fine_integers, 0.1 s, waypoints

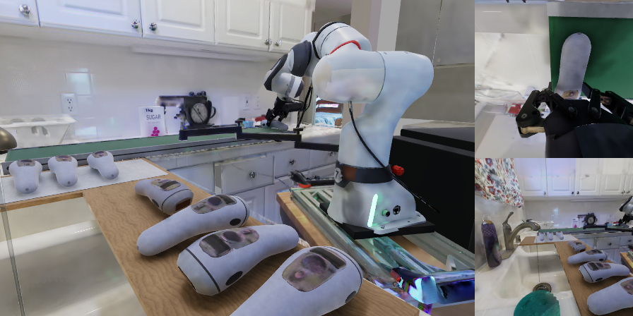R -51 -902 72, 19 -47 -86, 89 45 -5, 76. Camera 400 591 237, -16 -96 -22, -99 17 0
-5057,-90247,7196,13863,23024,-4375,7605

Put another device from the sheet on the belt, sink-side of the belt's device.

-5984,-87358,15224,13986,23051,-4226,7641
